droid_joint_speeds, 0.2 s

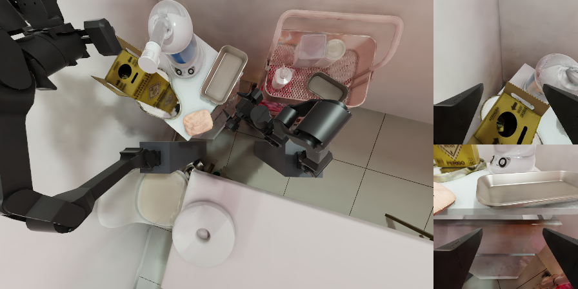R joints 52 122 15 82 3 1, 233 -29 -15, 60 68 -41, 75 -66 1, 86. L joints 0 70 73 -45 1 0, 347 308 274, 75 -1 -67, -2 -100 0, 85. Camera 75 -37 615, -3 11 -99, 0 -99 -11

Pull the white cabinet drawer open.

[-0.01, 0.38, 0.43, 0.09, 0.00, 0.00, 0.00, 0.00, 0.00, 0.00, 0.00, 0.00, 0.00, 0.01]
